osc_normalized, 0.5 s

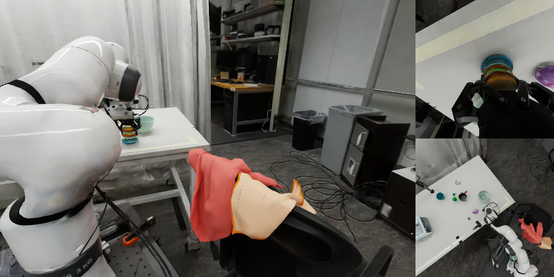R 745 -374 48, 16 -15 -98, 62 78 -2, 75. Camera -387 -27 456, 73 -58 -36, -62 -78 0

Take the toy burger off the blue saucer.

[-0.001, 0.003, 0.004, 0.000, 0.000, 0.000, 0.21]
